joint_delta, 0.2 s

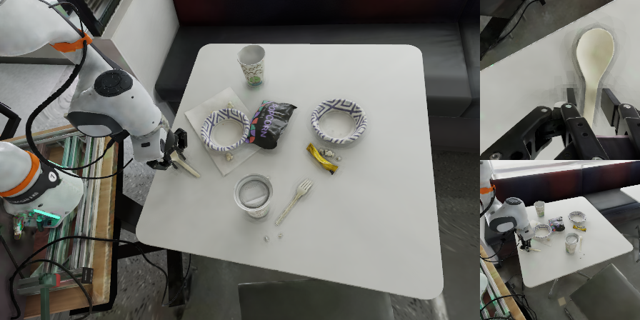R joints 15 15 -1 -163 23 180 38, 334 53 24, 0 1 -100, 74 68 0, 32. Camera 587 -370 733, -8 47 -88, 97 -14 -17

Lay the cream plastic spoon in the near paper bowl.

R492521508516501503498499
